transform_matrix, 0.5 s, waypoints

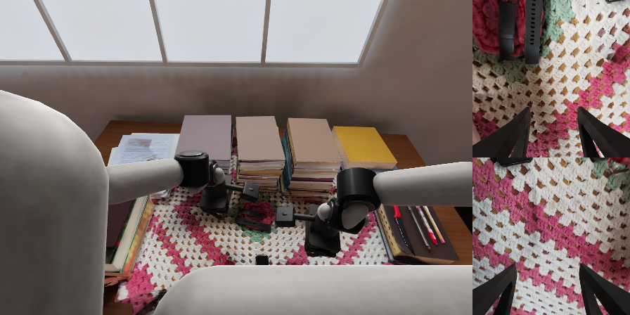R 314 -131 105, 2 8 -100, 98 -22 0, 57. L 408 96 102, -4 -15 -99, -98 19 2, 43. Base. Camera 61 61 672, 69 0 -72, 0 -100 0
right matrix: 0.216 0.976 0.021 0.314 0.973 -0.217 0.076 -0.131 0.079 0.004 -0.997 0.105; gripper: 0.057
left matrix: -0.181 -0.982 -0.043 0.408 -0.971 0.186 -0.148 0.096 0.153 0.015 -0.988 0.102; gripper: 0.043
base: 0.000 0.000 0.000

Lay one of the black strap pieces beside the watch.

right matrix: 0.356 0.934 0.037 0.324 0.924 -0.357 0.135 -0.228 0.140 -0.014 -0.990 0.127; gripper: 0.059
left matrix: -0.281 -0.957 -0.071 0.413 -0.930 0.290 -0.226 0.033 0.237 0.002 -0.972 0.082
